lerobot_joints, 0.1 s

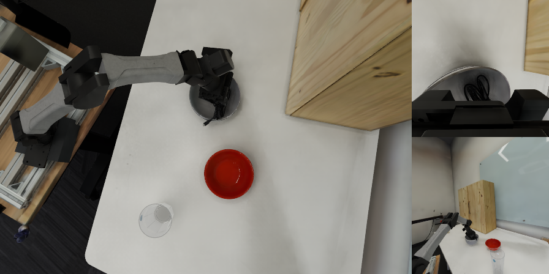R joints 31 149 119 -35 7 -56, 513 242 48, 41 10 -90, 91 -9 41, 43. Camera 527 -3 916, -4 14 -99, 97 23 0
{"j1.pos": 31.0, "j2.pos": 149.4, "j3.pos": 118.7, "j4.pos": -35.2, "j5.pos": 7.1, "j6.pos": -56.4, "grip.pos": 58}

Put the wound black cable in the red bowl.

{"j1.pos": 31.0, "j2.pos": 149.4, "j3.pos": 118.7, "j4.pos": -35.2, "j5.pos": 7.1, "j6.pos": -56.4, "grip.pos": 41}
